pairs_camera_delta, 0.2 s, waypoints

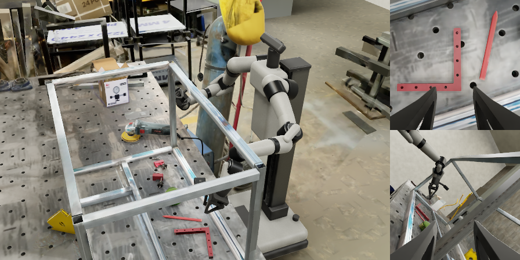R -54 -155 2005, 29 21 -93, -65 -67 -36, 39. L 45 293 1480, -52 73 43, -9 -55 83, 40. Camera 1217, 0 -83 -56

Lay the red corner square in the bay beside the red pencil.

done
